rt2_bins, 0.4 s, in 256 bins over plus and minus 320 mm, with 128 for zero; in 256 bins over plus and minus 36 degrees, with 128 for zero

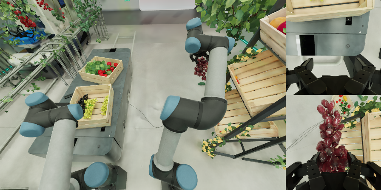R 663 -434 514, 5 -50 -86, -24 -84 48, 54. L 241 471 310, -1 -2 -100, 2 -100 1, 85. Camera -53 -35 978, 65 4 -76, 3 -100 -3

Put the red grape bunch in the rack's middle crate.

0 116 88 134 114 127 125 211 128 128 128 128 128 128 0
